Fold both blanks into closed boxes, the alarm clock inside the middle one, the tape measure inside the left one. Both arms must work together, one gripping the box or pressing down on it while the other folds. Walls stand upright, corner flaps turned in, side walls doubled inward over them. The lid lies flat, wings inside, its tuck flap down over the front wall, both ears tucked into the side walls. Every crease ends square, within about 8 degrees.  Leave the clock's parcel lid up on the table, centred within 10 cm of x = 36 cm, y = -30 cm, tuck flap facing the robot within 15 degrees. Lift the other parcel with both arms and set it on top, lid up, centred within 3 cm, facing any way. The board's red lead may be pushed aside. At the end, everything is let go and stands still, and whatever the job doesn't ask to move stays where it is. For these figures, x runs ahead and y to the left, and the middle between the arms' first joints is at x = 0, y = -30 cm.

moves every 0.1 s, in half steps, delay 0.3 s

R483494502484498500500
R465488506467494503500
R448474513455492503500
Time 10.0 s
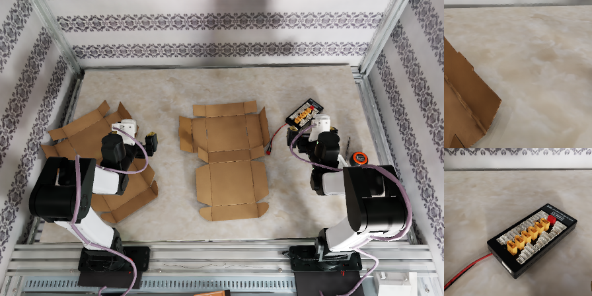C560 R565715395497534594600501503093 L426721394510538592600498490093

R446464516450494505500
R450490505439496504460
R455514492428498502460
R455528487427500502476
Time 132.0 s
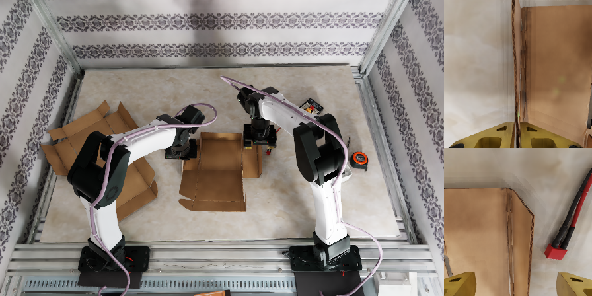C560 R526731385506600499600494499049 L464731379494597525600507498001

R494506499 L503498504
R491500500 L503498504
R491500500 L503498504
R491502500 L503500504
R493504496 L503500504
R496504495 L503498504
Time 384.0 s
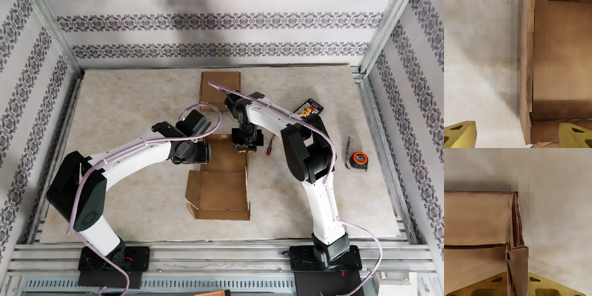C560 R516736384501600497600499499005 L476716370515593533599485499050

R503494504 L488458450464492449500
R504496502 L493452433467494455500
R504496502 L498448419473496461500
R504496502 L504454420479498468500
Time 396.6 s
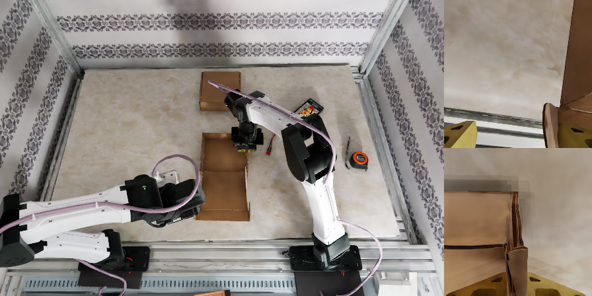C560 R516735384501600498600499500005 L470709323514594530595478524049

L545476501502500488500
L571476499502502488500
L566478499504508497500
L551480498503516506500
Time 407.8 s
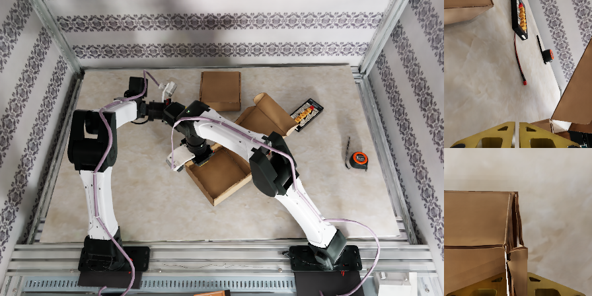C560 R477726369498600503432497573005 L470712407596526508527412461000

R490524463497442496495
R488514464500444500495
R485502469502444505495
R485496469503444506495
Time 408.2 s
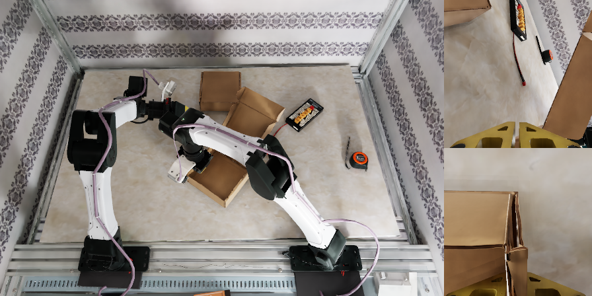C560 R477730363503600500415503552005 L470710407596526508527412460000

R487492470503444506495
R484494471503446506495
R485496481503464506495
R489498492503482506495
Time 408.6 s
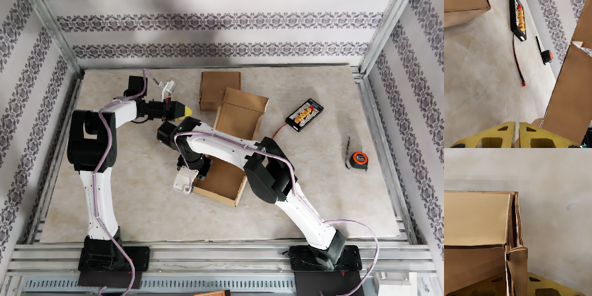C560 R477731359504600499405504532005 L470710407596526508527412460000

R489500499502492505495
R490500502502496505495
R490508502
R490516502
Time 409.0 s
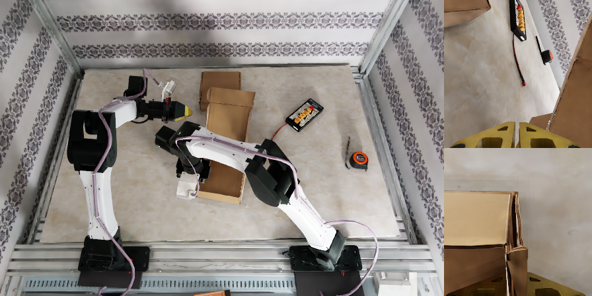C560 R476730356503600500401503517005 L470710407596526508527412460000

R493522501
R493522501
R490522502
R490522502
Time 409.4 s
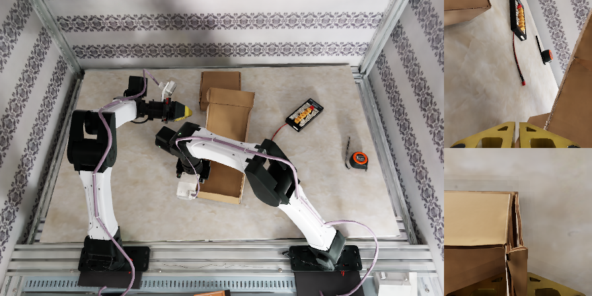C560 R476732356503600500401502516005 L470711407596526508527412460000

R490522502
R491516500
R490510502
R491508500
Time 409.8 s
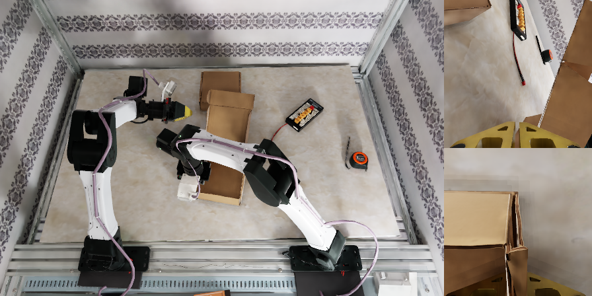C560 R476734356502600500401502516005 L470711407596526508527412460000

R493508501
R493508501
R493508501
R493508501
R494508499
R496508498
R498508499
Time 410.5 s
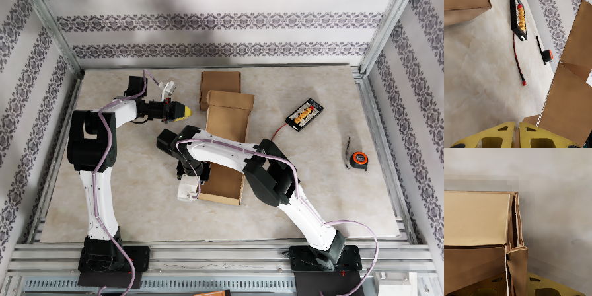C560 R475734356501600501401501516005 L470711407596526508527412460000

R501508498
R502508496
R502506496
R502506496
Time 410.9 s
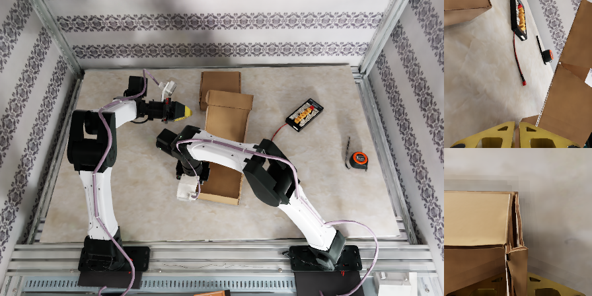C560 R475735356500600501401500515005 L470711407596526508527412460000

R501504498
R501504498
R501504498
R501504498
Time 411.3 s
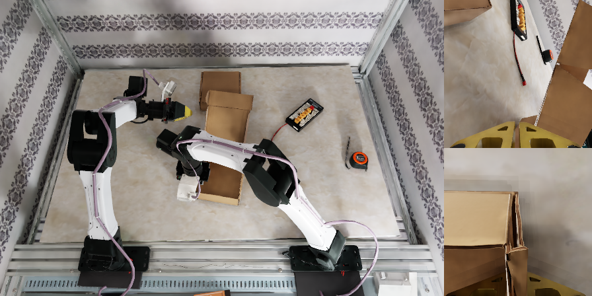C560 R475735356500600501401500515005 L470711407596526508527412460000

R501504498
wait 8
R500502500499500497531
R500502500499500497531
R500502500499500497521
R499496502
R499492502
R499492502
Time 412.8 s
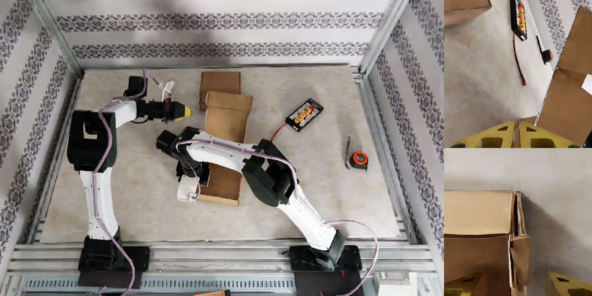C560 R475736356501600500401501515035 L470711407596526508527412460000

R499458502502500501500
R499422502
R502394501503506504500
R510384498502512501500
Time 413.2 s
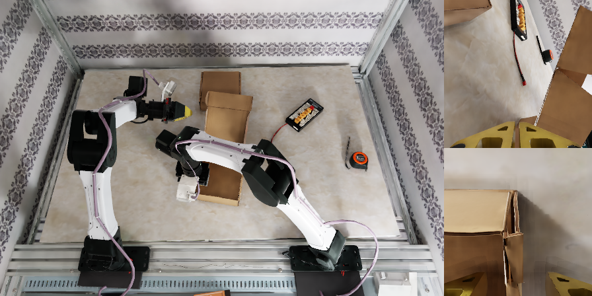C560 R474735356501600500401501515035 L470711407596526508527412460000

R532390492499522497540
R543388491498532495540
R563410497498544495538
R573420503499554497518
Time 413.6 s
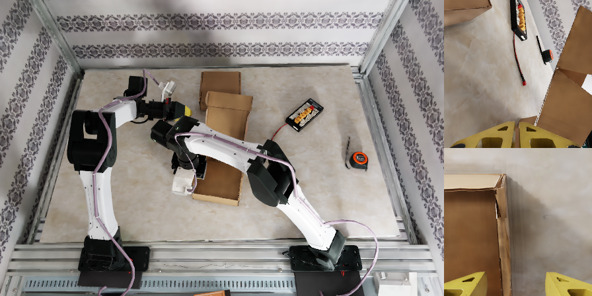C560 R472723357499600502401498516045 L470711407596526508527412460000

R584436509502562501509
R594448514504566502500
R592458515504568505500
R581464518508566506500
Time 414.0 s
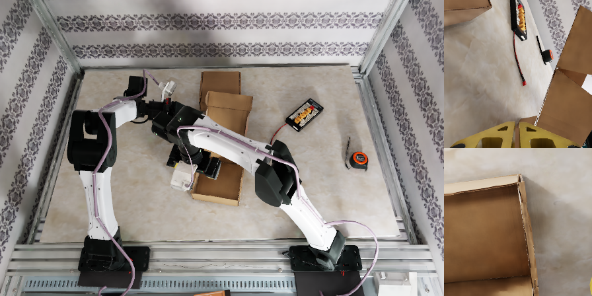C560 R478713355502600499405502533092 L470711407596526508527412460000

R572466523510566510500
R571468524512566511500
R573468525512566511500
R573470525512566511500
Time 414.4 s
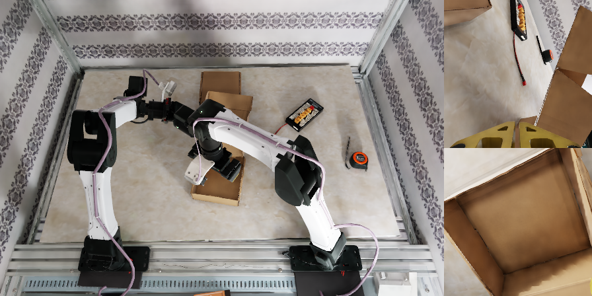C560 R494710355506600496420508559092 L470711407596526508527412460000

R571472524513566509500
R572476523513564509500
R571478520513562509500
R573478521513560509500
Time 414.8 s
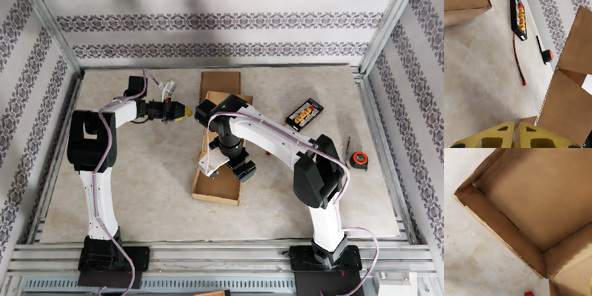C560 R506708356506600495441507580092 L470711407596526508527412460000

R570480522513560509500
R569482523514560508500
R572484523512560507500
R572486523512558507500
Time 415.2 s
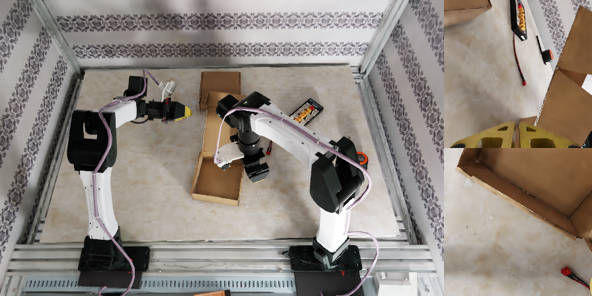C560 R518707357505600495466507594092 L470711407596526508527412460000

R575488522513558505500
R575488522513558505500
R575490522513558505500
R576492523513558505500
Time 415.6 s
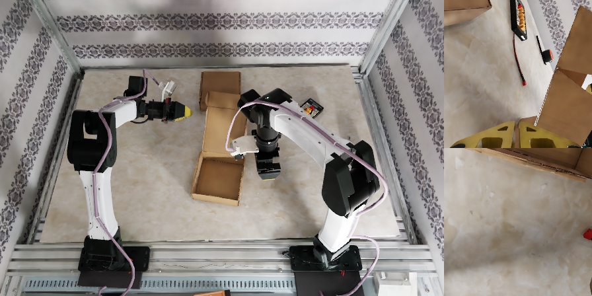C560 R531707359504600494496506600092 L470711407596526508527412460000

R576492523514558503500
R576492523514556503500
R576492523514556503500
R579494522515556501500
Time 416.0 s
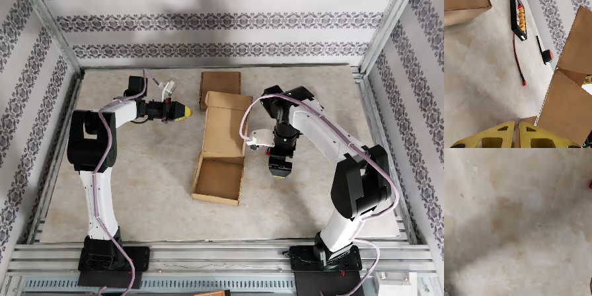C560 R541707361503600493520506598092 L470711407596526508527412460000

R577494521515556501500
R577496521515556501500
R577496521516556500500
R577498521514556499500
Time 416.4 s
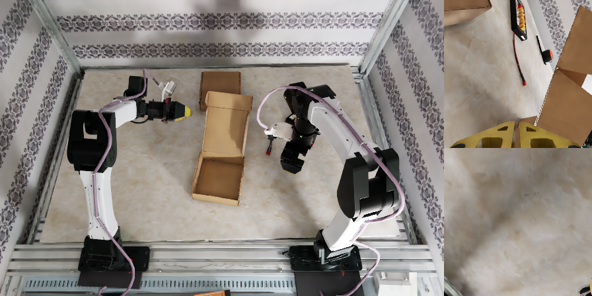C560 R555707363502600493549506587092 L470711407596526508527412460000

R576498520514556499500
R577502521513556498500
R578502524513556498500
R577504525511556497500
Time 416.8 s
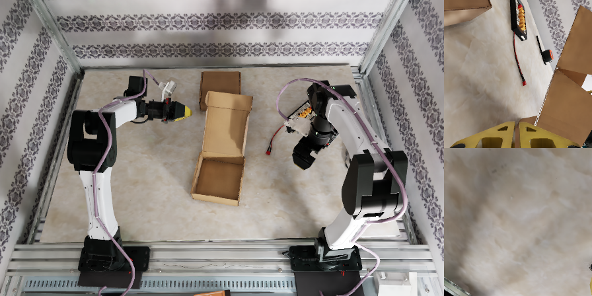C560 R566708365500600493570505571092 L470711407596526508527412460000

R576506527511556497500
R576508532511556497500
R579506535512558495500
R580504536513558493500
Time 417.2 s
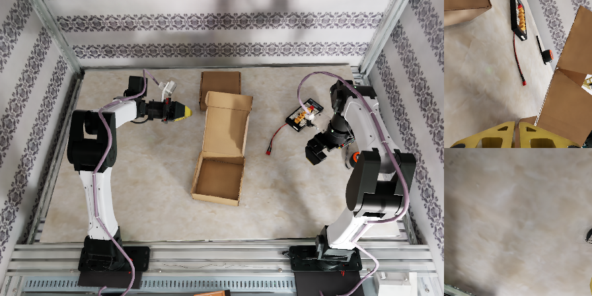C560 R576709366499600493585504553092 L470711407596526508527412460000

R581506534513558493500
R581506532513558493500
R583506531513558493500
R583506531511558492500
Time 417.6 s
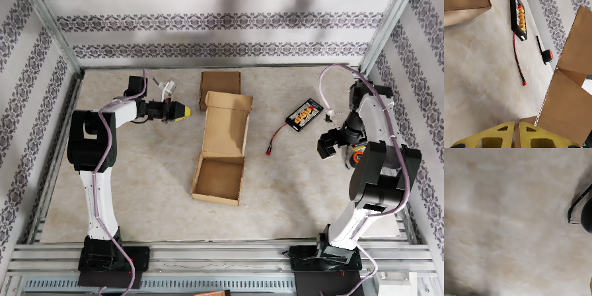C560 R588711368498600493597504525092 L470711407596526508527412460000

R581506532511554492500
R573504528511548492500
R562502524511540492500
R554500522510534494500
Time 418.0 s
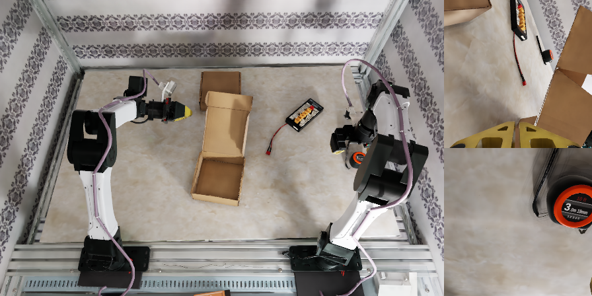C560 R598713371497600494600503499092 L470711407596526508527412460000

R548500521508528493500
R544500519508524493500
R540500515508522493500
R540500515508522493500
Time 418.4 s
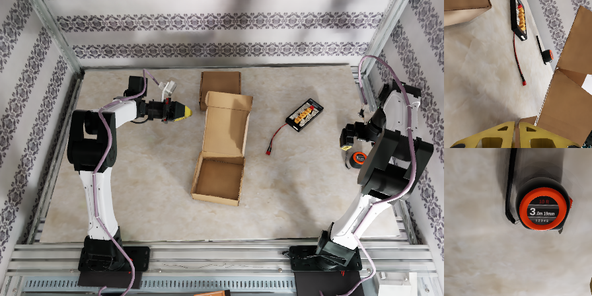C560 R605714373497600495599502483092 L470711407596526508527412460000

R540498515508520493500
R535498514508518493500
R526498511508510493500
R516496508507504495500
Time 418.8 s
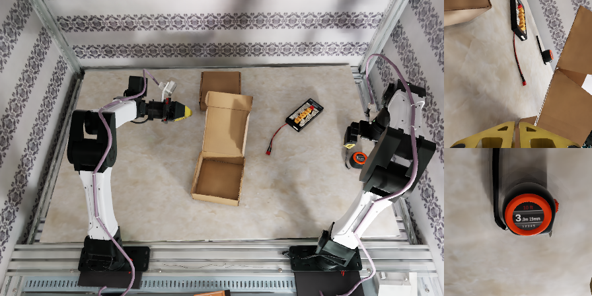C560 R607714373497600495597502477092 L470711407596526508527412460000

R516496508507502495500
R516496508508502493500
R516496508508502493500
R516496508507502495500
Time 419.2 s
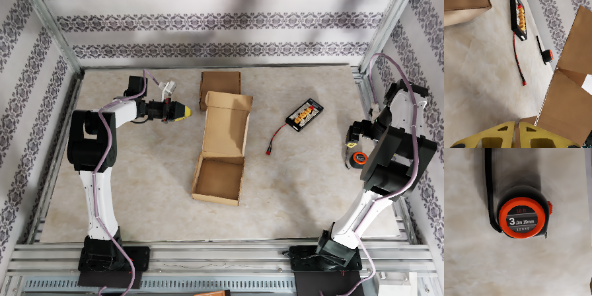C560 R608714373497600495597502475092 L470711407596526508527412460000

R516496508507502495500
R516496508508502493500
R516496508507502495500
R513496505506502494500
R509496500
R504496500
R501496498
R500496496
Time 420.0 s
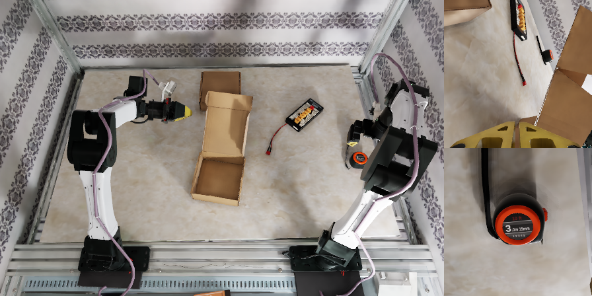C560 R610714375498600498597501474092 L470711407596526508527412460000

R500496496
R500496496
R501494498
R499496497
